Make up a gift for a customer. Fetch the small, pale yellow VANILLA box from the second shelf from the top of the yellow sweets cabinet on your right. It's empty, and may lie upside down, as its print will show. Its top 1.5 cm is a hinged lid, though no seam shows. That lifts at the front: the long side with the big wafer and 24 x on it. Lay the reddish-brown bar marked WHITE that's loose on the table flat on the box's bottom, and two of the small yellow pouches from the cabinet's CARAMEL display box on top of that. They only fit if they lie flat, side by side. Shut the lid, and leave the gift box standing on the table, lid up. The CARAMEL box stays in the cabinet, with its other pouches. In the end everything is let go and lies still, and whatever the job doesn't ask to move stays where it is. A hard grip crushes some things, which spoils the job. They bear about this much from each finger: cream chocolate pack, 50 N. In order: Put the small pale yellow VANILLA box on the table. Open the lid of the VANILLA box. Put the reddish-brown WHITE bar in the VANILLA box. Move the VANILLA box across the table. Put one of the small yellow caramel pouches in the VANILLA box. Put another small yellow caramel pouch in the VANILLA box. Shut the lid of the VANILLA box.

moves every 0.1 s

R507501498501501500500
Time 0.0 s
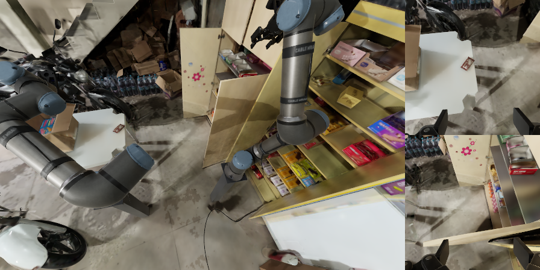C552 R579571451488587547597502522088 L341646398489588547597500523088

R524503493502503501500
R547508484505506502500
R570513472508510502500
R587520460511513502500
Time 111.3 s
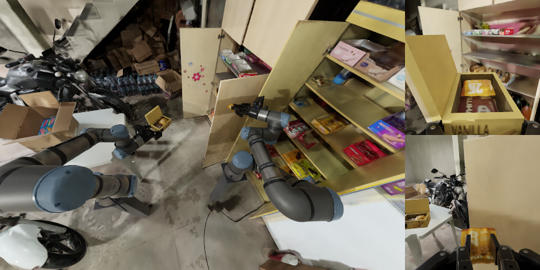C552 R562650426421528555557501582030 L442699415549522584587500450079

R401531446506455499490
R411529440506457500490
R423526437505460500490
R436523439505465501490
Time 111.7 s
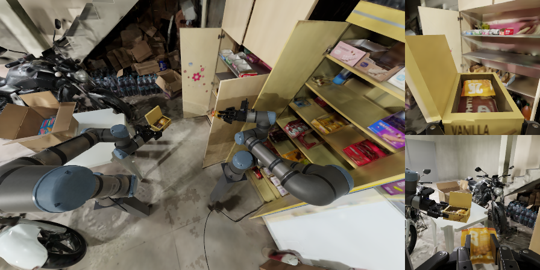C552 R539658413407526524524496597030 L442699415549522584587500450079

R449520444504470501490
R461516452503476501490
R473512464502482501490
R483507477501489500490
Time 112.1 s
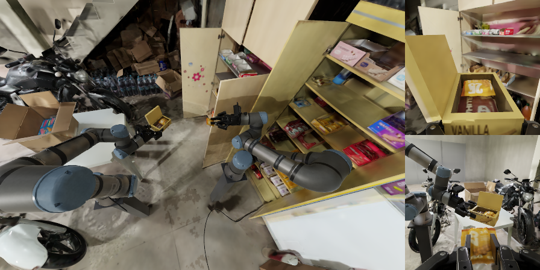C552 R529662401403525504503494600030 L442699415549522584587500450079

R491504487501493500490
R495502494501497500490
R498501497
hold
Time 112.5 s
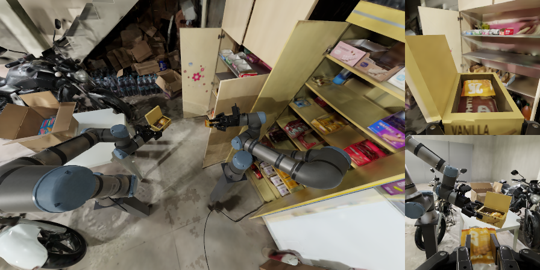C552 R527663399403525500498493600030 L442699415549522584587500450079

hold
hold
R498500503
R494501508498501499490
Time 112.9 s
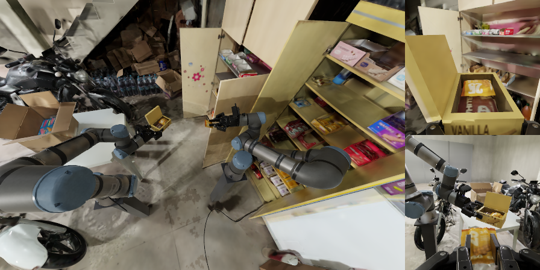C552 R527663399403525500498493600030 L442699415549522584587500450079

R486503516496503497490
R475505525493505494490
R463507534492507492490
R451510541490509489490
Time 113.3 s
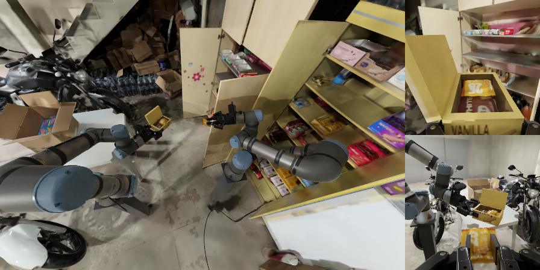C552 R522664404404529502502497600030 L442699415549522584587500450079

R440514546489511487490
R429517548489513486490
R418520547489515485490
R409523543491517485490
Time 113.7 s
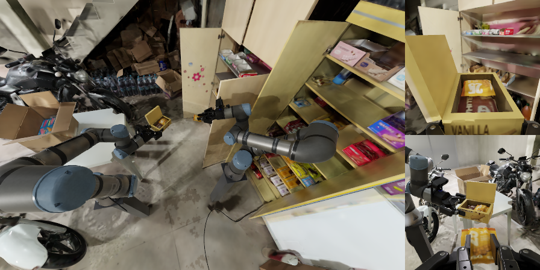C552 R506668415409540509512506599030 L442699415549522584587500450079

R402525536492518486490
R397526528494518487490
R394526517496518488490
R394524507498518490490
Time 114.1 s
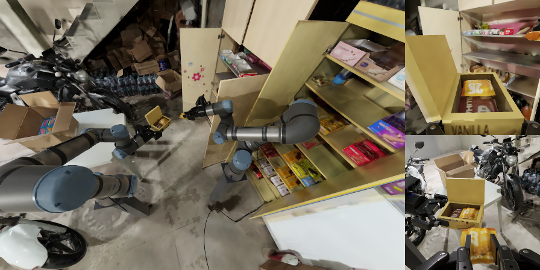C552 R482674423416551519528509596030 L442699415549522584587500450079

R396523496500518491490
R402520487502517494490
R410518480504516495490
R421515475504514497490
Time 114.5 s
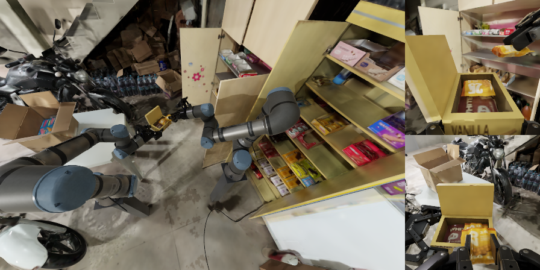C552 R458679421423556531542506591030 L442699415549522584587500450079

R433512474504511499490
R447509475504509500490
R461507480503506500490
R475504487502504500490
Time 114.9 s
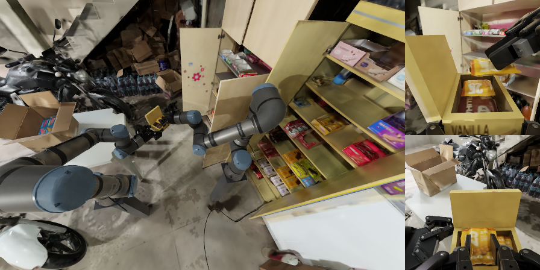C552 R445682416427556539549503587030 L442699415549522584587500450079

R485502492
R492501496
R496501499
R498501500
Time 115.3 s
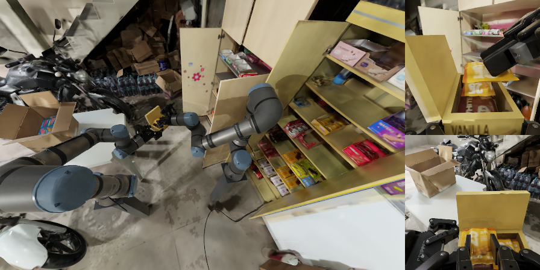C552 R442682414427555541550502586030 L442699415549522584587500450079

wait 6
R498510501
R495530503499499501490
R494539503
R496536503
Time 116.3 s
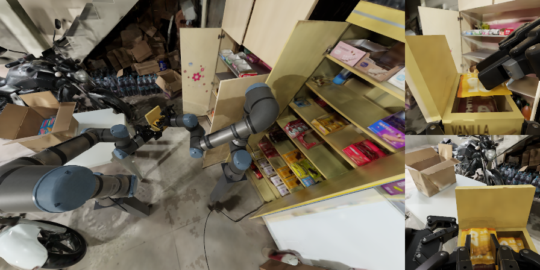C552 R441687415427555540550503587030 L442699415549522584587500450079

R498526502
R499515501
R500508501
R500504500
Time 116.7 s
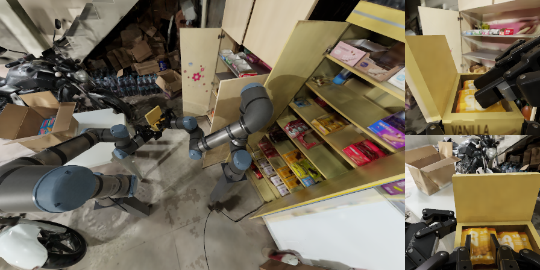C552 R440692415427555540550504587030 L442699415549522584587500450079

hold
hold
hold
R501499500500500500514
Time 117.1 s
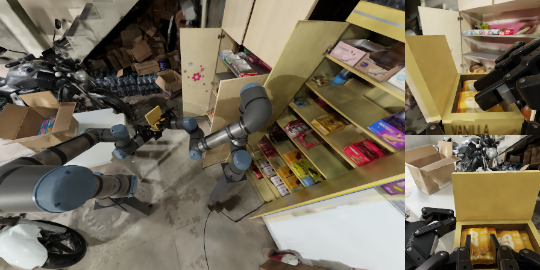C552 R440693415427555540549504587030 L442699415549522584587500450079

R501498500500500500505
R500498500500500500505
R500498500500500500505
hold
